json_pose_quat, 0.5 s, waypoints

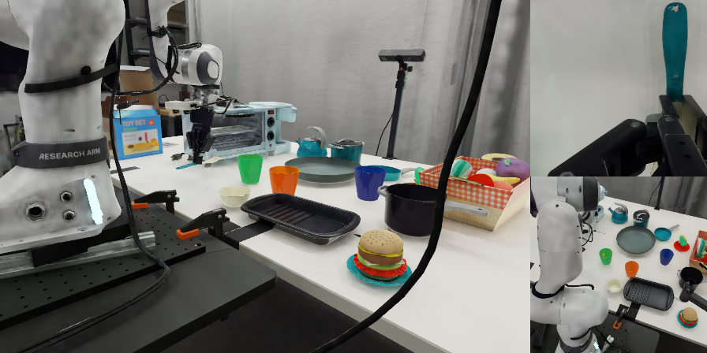R 405 276 57, -20 -2 -98, -2 100 -2, 12. Camera -133 -615 296, 66 70 -28, 73 -68 0
{"arm": {"position": [0.405, 0.276, 0.057], "rotation": [0.100, 0.008, -0.995, 0.009], "gripper": 0.012}}

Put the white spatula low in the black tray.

{"arm": {"position": [0.378, 0.139, 0.141], "rotation": [0.105, -0.175, -0.979, -0.017], "gripper": 0.000}}
